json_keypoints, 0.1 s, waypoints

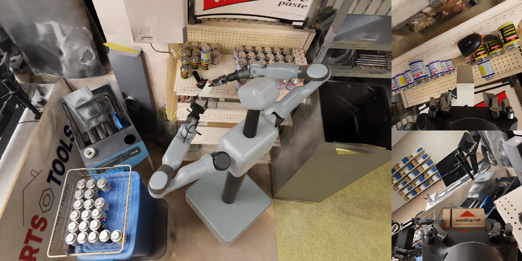R 427 -104 179, 53 78 -34, 56 -62 -55, 75. L 387 -10 161, 51 -85 -14, 83 44 35, 63. Camera -381 694 1503, 39 -33 -86, -65 -76 0
{"right": {"points": [363.4, -197.1, 219.9, 400.7, -74.5, 205.0, 453.5, -133.8, 152.6]}, "left": {"points": [326.5, 92.5, 178.3, 421.9, 8.7, 175.7, 352.7, -27.8, 146.9]}}

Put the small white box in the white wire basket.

{"right": {"points": [363.5, -194.0, 219.5, 412.4, -84.2, 193.2, 442.2, -117.8, 163.6]}, "left": {"points": [327.1, 92.8, 178.9, 422.6, 8.8, 175.5, 352.0, -27.9, 147.0]}}
